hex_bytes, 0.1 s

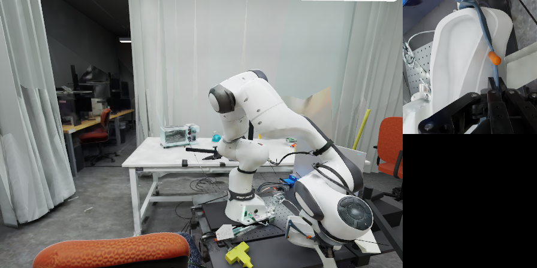R 417 525 597, 22 75 62, -3 64 -76, 4. Camera 665, 0 22 97, 100 0 0

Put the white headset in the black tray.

83476774D7BB79575BFEE
